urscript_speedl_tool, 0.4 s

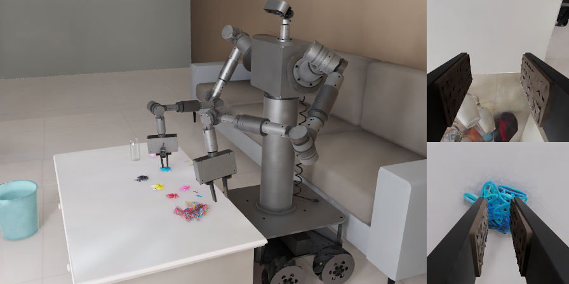R -247 868 2035, 5 100 8, -100 6 -5, 17. L 26 738 1435, 16 99 -6, 90 -13 41, 40. Camera 897, 0 34 94, 100 0 0

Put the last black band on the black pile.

speedl(in_tool([-0.003, -0.006, -0.016, 0.00, 0.00, 0.00]), a=5) # right
rq_move(199) # right
speedl(in_tool([0.000, 0.000, 0.000, 0.00, 0.00, 0.00]), a=5) # left
rq_move(126) # left
